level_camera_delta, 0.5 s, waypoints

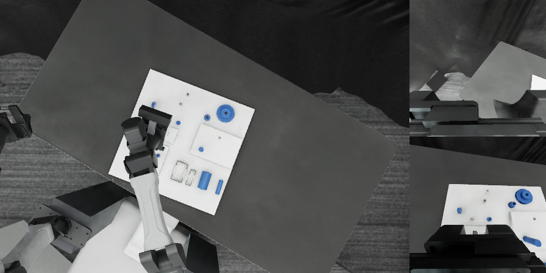R -146 1139 64, 23 80 55, 94 -3 -34, 9. L -528 973 91, -10 67 73, 99 3 11, 74. Camera 1194, 0 100 5, 100 0 0

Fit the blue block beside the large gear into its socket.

R497507507502502500491 L500500500500500500500
